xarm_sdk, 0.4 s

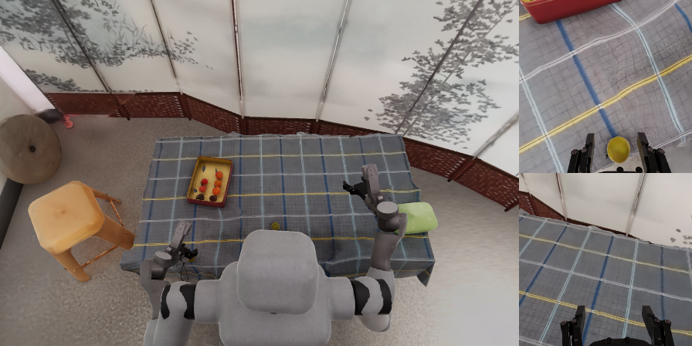R 471 -354 259, 80 17 -57, 23 -97 4, 70. L 264 327 81, 46 -21 -86, -43 -90 0, 52. Camera -103 32 1397, 48 -1 -88, -2 -100 -1
right.set_servo_cartesian([470.8, -354.4, 259.1, 175.6, -55.0, 17.1])
right.set_gripper_position(850)
left.set_servo_cartesian([263.9, 326.8, 80.8, -180.0, -30.2, -25.2])
left.set_gripper_position(626)

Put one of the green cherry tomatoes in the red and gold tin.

left.set_servo_cartesian([248.6, 330.3, 69.4, -180.2, -30.0, -24.8])
left.set_gripper_position(633)
